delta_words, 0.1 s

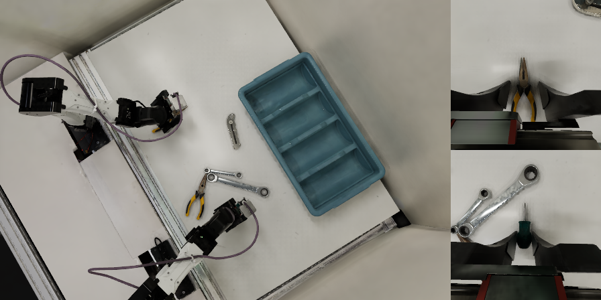R 32 1316 -57, 55 73 40, 58 1 -81, 34. L -192 1321 297, 61 71 35, 49 1 -87, 70. Camera 1340, 0 99 12, 100 0 0

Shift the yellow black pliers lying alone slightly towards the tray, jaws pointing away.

R right 7 up 1 near 3 cw 2 tipright 1 close 34 L left 2 down 7 away 1 tipaway 0 close 1
